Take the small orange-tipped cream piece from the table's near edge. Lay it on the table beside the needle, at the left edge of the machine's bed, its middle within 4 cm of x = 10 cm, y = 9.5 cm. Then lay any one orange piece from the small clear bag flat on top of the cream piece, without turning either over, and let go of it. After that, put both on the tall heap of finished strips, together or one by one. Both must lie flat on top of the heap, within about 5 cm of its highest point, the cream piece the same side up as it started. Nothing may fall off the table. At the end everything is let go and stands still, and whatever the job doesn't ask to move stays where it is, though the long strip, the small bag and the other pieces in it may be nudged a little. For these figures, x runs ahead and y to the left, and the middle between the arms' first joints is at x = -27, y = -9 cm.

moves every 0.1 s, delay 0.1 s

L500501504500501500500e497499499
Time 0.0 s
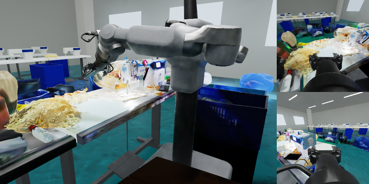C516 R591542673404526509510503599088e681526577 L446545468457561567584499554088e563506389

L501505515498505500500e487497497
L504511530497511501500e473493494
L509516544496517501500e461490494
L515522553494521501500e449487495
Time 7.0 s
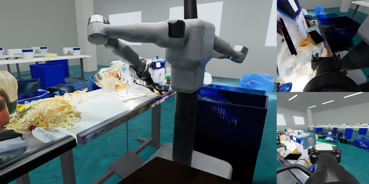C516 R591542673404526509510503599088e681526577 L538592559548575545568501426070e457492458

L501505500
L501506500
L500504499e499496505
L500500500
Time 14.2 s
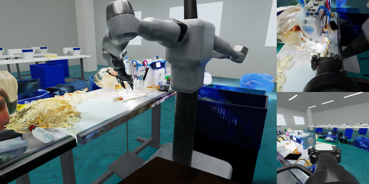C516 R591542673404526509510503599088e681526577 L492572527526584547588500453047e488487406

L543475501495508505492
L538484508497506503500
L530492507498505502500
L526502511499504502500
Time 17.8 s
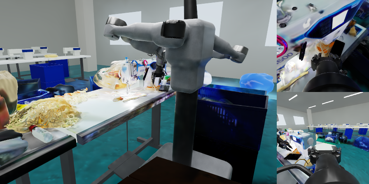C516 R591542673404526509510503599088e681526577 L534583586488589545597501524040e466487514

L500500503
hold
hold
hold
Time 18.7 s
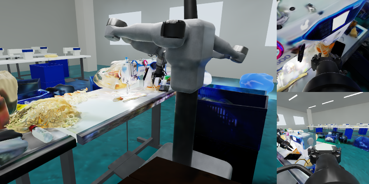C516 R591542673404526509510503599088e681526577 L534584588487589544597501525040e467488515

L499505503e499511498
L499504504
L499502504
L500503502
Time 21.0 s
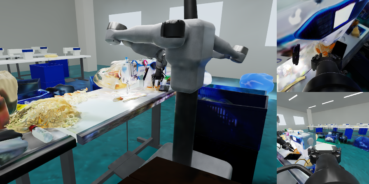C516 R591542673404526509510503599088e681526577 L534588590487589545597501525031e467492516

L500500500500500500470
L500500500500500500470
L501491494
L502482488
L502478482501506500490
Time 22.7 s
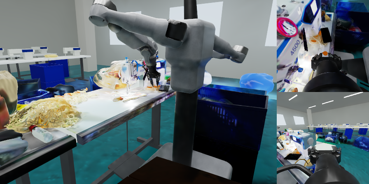C516 R591542673404526509510503599088e681526577 L530580556521588542589501454030e459469467

L479504473500507500490e511476465
L479504471499507500490e515472467
L473505470499507502490
L483503483500504501490
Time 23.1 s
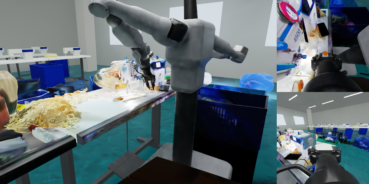C516 R591542673404526509510503599088e681526577 L522581544525589539582501443030e464462451

L481502485e511488479
L476502481e515488471
L469503477
L480502486
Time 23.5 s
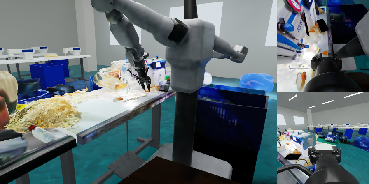C516 R591542673404526509510503599088e681526577 L514582536526589538582501443030e469460440

L479501488
L474501483500499500490
L467502481
L479501489e511499483
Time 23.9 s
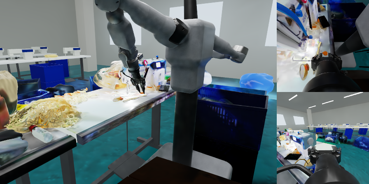C516 R591542673404526509510503599088e681526577 L505583528526589538582501443030e474460429

L476501495
L469501495
L460502495
L460502496501500501490
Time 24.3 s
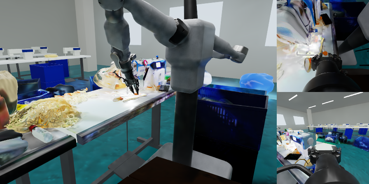C516 R591542673404526509510503599088e681526577 L495583526526588539583500444030e477460425

L459502497501501501490
L459502497
L474502498
L476502499499501501490
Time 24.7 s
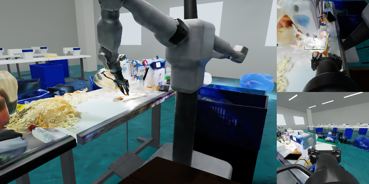C516 R591542673404526509510503599088e681526577 L481584524525588539582502443030e477460426

L474501498
L471502499
L477502499
L483501499500501500490
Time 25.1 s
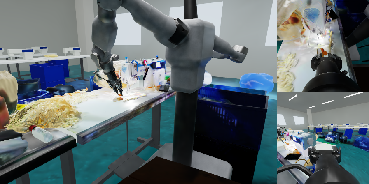C516 R591542673404526509510503599088e681526577 L471584523526589538581501442030e476460428

L486501499
L488501499
L490501499
L492501500
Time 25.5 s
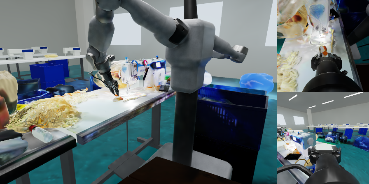C516 R591542673404526509510503599088e681526577 L467584523526588538581501442030e475460429

L494501500
L495500500
L495500500
L495500501500501500490
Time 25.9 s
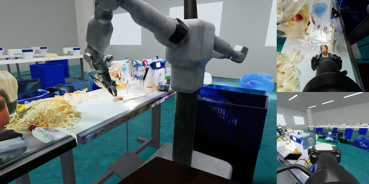C516 R591542673404526509510503599088e681526577 L464584522526589538581501442030e474460430

L496500501
L498500501
hold
hold
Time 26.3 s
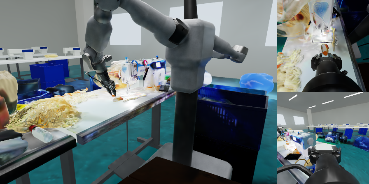C516 R591542673404526509510503599088e681526577 L463584522527589538581501441030e473460432

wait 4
L503505505
L506509511
L506511510
L505512508
L503509504
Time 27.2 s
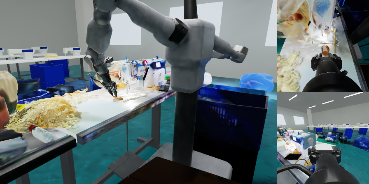C516 R591542673404526509510503599088e681526577 L465588526527589538581501441030e471460435

L501505501
L499502501500500500533
L499501501500500501533
L499500500500500501529
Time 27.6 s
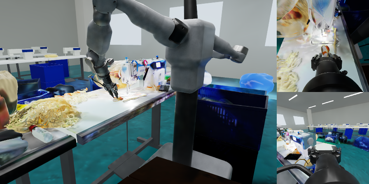C516 R591542673404526509510503599088e681526577 L465590527527589538581501441052e470461437

L500500500500500500510
hold
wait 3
L495490493
L490480487
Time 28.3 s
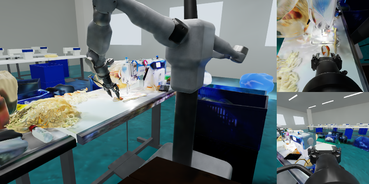C516 R591542673404526509510503599088e681526577 L465588526527589538580500441062e471461436

L491485492
L495495498
hold
hold
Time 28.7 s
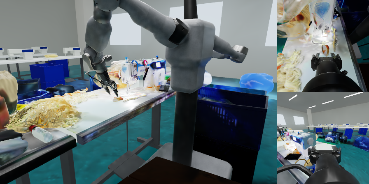C516 R591542673404526509510503599088e681526577 L463585524527589538581501441062e473460432

hold
L503504502500497500500
L506506505500494500500
L513510508500491499500
L516514510500488499500
L514514507500492499500
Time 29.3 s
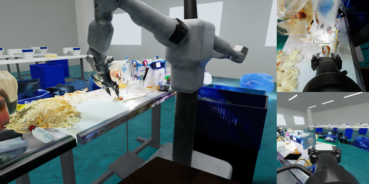C516 R591542673404526509510503599088e681526577 L465588527521589541588502453062e473461432

L510512504
L504509502
L502507502
L500504501500499500460
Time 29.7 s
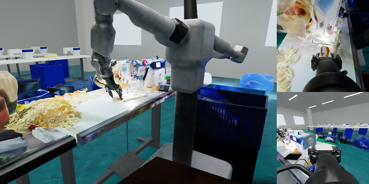C516 R591542673404526509510503599088e681526577 L468592528521589542589501454062e471463433

L500502501500499500460
L501500501500500500460
L501500501500500500460
L501500501500500500460
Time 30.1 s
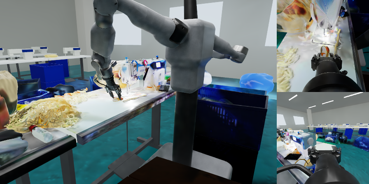C516 R591542673404526509510503599088e681526577 L468593528520589542589501455049e471463433

L501500501500500500460
L498494498
L495488496
L483479488500497501490
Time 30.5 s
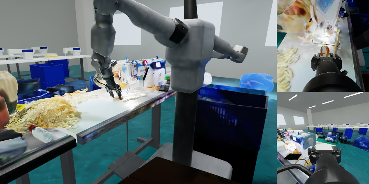C516 R591542673404526509510503599088e681526577 L468590527521588542589501454049e473463430

L474473480500494501490
L467470475501492501490
L463469473501491501490
L461470472501491501490
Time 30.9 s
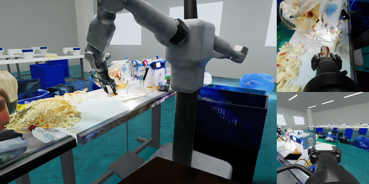C516 R591542673404526509510503599088e681526577 L457579517517589543593500463049e481463418

L461470472501491501490e522514469
L461470472500491501490e520512474
L461469473501491501490
L468475478501492501490
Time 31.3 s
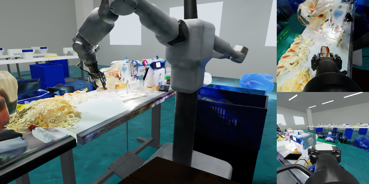C516 R591542673404526509510503599088e681526577 L443567505512589545597500474049e490466409

L475482482500494501490
L488491491500497500490
L495496497
hold
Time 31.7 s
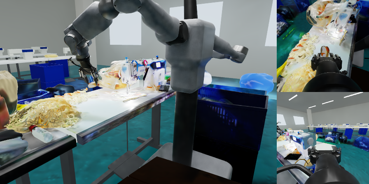C516 R591542673404526509510503599088e681526577 L437563500508589546598501480049e492465407

hold
hold
L494500497500499500490e499501500
L477501488500495500490e497503502
L455503476500490499490e493505504
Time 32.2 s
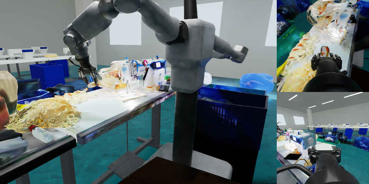C516 R591542673404526509510503599088e681526577 L434563498507588546598501482049e492466407

L439504463500487499490e490508506
L429505451500484500490e489510506
L429505442500482500490e489511506
L435505436499483500490e490511505
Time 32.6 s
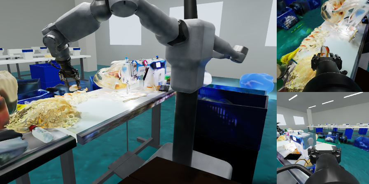C516 R591542673404526509510503599088e681526577 L408564480499588547600500503049e488469409

L446504438499485501490e492511504
L459502448499487501490e495508502
L476501466499492501490e497505501
L490500486500497501490e499502501
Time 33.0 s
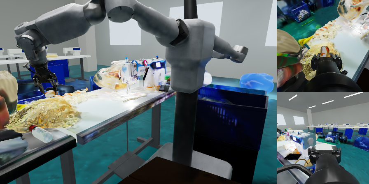C516 R591542673404526509510503599088e681526577 L392565459490589545598501520049e485472410

L498500497
hold
hold
hold
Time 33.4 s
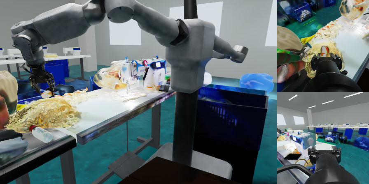C516 R591542673404526509510503599088e681526577 L392565458490588545598501520049e485473410

hold
L501503500
L500505500
L500506500
L499504500
L499503501
L499504500
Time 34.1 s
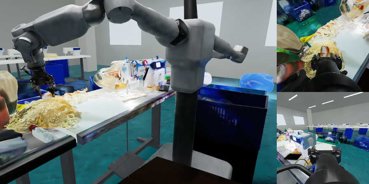C516 R591542673404526509510503599088e681526577 L392567458490589545598501520049e485473411

L499504501
L499504501
L499503500
L499503500
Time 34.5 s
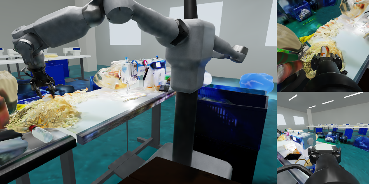C516 R591542673404526509510503599088e681526577 L392569458490589545598501520049e484473411

L498504501
L499504501
L499504500
L500500500
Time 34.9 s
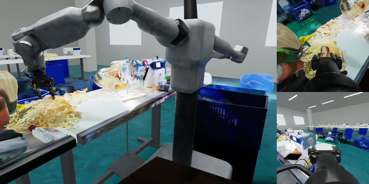C516 R591542673404526509510503599088e681526577 L392570458490588546598501520049e484473411

hold
hold
hold
hold
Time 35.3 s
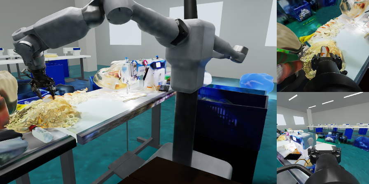C516 R591542673404526509510503599088e681526577 L392570458490588546598501520049e484474411

L500501500500500500518
L500501500500500500518
L500501500500500500515
L500501500500500499505
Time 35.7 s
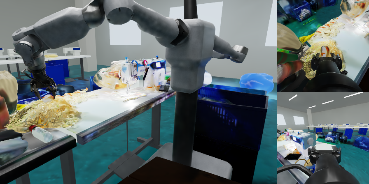C516 R591542673404526509510503599088e681526577 L392570458490588545598501520065e484474411

hold
hold
hold
L500492500
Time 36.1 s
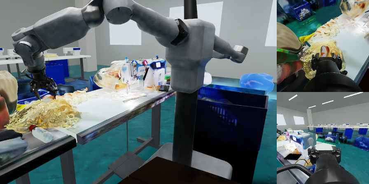C516 R591542673404526509510503599088e681526577 L392570458490589545598501520065e484473411

L500485499
L500470493
L501460487
L499462488
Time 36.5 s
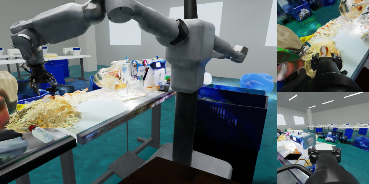C516 R591542673404526509510503599088e681526577 L394560455491589545598500520065e486472409

L499470489
L500485493
L498495497
hold
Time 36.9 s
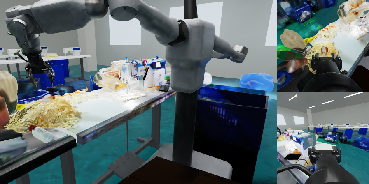C516 R591542673404526509510503599088e681526577 L393553452490589545598501520065e489471408

hold
hold
hold
hold
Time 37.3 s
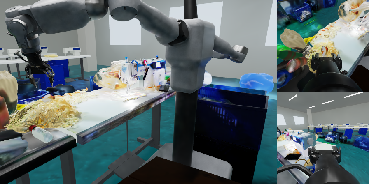C516 R591542673404526509510503599088e681526577 L393553452490589545598500520065e489471408

hold
hold
hold
hold
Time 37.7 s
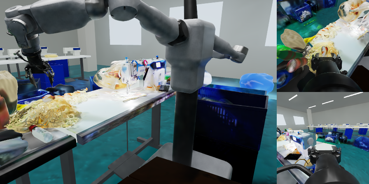C516 R591542673404526509510503599088e681526577 L393553452490589545598500520065e489471408

hold
hold
hold
hold
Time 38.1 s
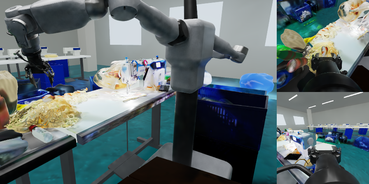C516 R591542673404526509510503599088e681526577 L393553452490589545598500520065e489471408

hold
hold
hold
hold
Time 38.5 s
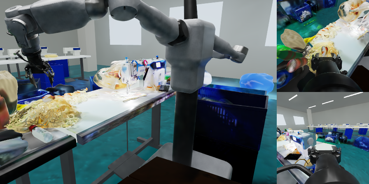C516 R591542673404526509510503599088e681526577 L393553452490589545598500520065e489471408

done
